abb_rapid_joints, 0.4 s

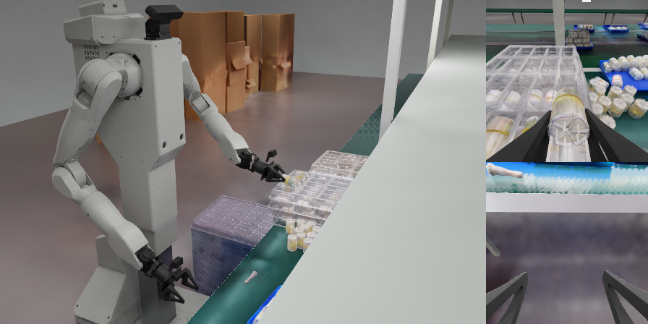R joints 31 -5 0 82 -5 16 -2, 349 -262 -49, 92 -3 -39, -3 -100 1, 89. L joints -22 54 -20 -109 46 -11 -26, 481 347 200, 97 -4 -25, -4 -100 1, 38. Torso joints -179. Base. Camera 1114 -1404 955, -41 85 -34, 90 43 0
T_ROB_R: MoveAbsJ [30.6,-4.9,0.5,81.8,-5.4,16.1,-1.6], vmax, fine, tool0;
T_ROB_R: g_MoveTo 89.4;
T_ROB_L: MoveAbsJ [-22.4,54.4,-20.5,-108.9,46.2,-11.4,-25.6], vmax, fine, tool0;
T_ROB_L: g_MoveTo 38.2;
Set_torso [-179.3];
Set_base [0.0,0.0,0.0];

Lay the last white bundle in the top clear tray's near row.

T_ROB_R: g_MoveTo 89.3;
T_ROB_L: MoveAbsJ [-22.4,54.1,-20.6,-108.4,45.4,-11.2,-25.4], vmax, fine, tool0;
T_ROB_L: g_MoveTo 27.5;
